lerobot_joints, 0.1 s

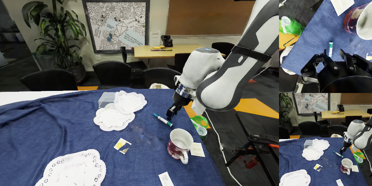R joints -15 34 -3 -135 4 179 5, 506 -178 82, 16 -7 -98, 45 89 1, 56. Camera 536 261 503, 27 -78 -56, -95 -32 -1
{"j1.pos": -15.4, "j2.pos": 34.4, "j3.pos": -3.1, "j4.pos": -134.6, "j5.pos": 3.5, "j6.pos": 178.9, "j7.pos": 4.7, "grip.pos": 63}

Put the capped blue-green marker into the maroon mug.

{"j1.pos": -15.6, "j2.pos": 37.2, "j3.pos": -2.8, "j4.pos": -133.1, "j5.pos": 3.6, "j6.pos": 180.0, "j7.pos": 4.7, "grip.pos": 63}
